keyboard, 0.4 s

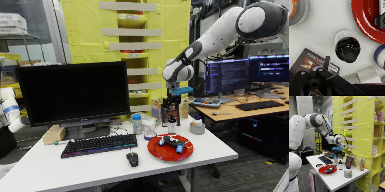R 163 358 882, -2 100 0, -81 -2 -59, 88. Camera 521, -2 26 97, 100 6 0

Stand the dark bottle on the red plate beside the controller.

> a1
